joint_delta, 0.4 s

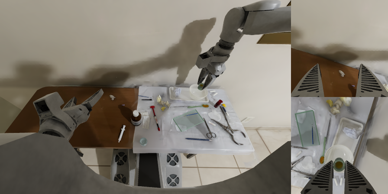R joints 30 -65 -115 -106 8 -25 72, 350 -306 106, 0 0 -100, 97 24 0, 36. L joints 142 -17 -10 -167 -16 30 -11, 204 271 185, 92 2 -40, 14 -95 27, 119. Base. Head 0 52. Camera -115 23 593, 61 -1 -79, 0 -100 1

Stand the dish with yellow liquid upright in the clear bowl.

R460519495523500503452496 B500500500
